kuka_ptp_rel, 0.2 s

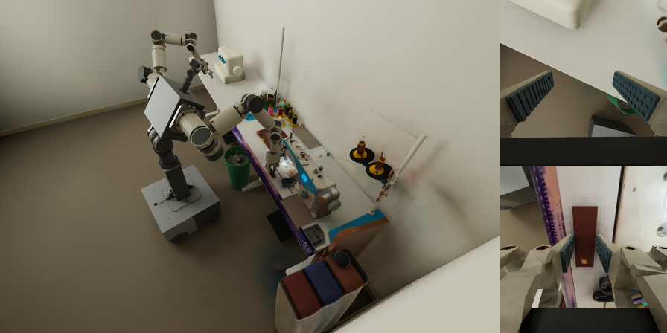R joints 61 86 64 78 -144 -40 61, 530 -535 25, 0 0 -100, 97 -23 0, 30. L joints -95 43 50 -101 78 -66 123, 639 471 208, 41 11 -91, 26 -97 0, 76. Base. Head -46 47. Camera -161 -1273 1254, 37 53 -76, 82 -57 0

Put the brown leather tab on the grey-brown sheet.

R: PTP_REL {A1 1.71, A2 0.43, A3 -0.64, A4 0.29, A5 -0.67, A6 -1.50, A7 0.56}
R: GRIP(24.7)
